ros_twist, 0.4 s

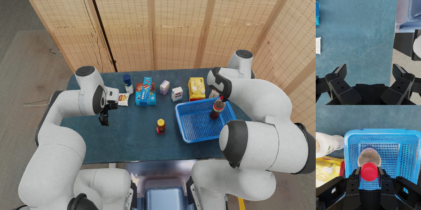R 433 -376 243, 0 -1 -100, -99 -12 0, 29. L 323 247 300, -5 0 -100, -100 0 5, 85. Camera -121 2 1122, 51 -1 -86, -6 -100 -2

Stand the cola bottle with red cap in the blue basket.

right_twist: {linear: {x: 0.000, y: 0.001, z: 0.012}, angular: {x: -0.01, y: 0.00, z: -0.02}}
right_gripper: {position: 0.049}
left_twist: {linear: {x: 0.000, y: 0.000, z: 0.000}, angular: {x: 0.00, y: 0.00, z: 0.00}}
left_gripper: {position: 0.085}
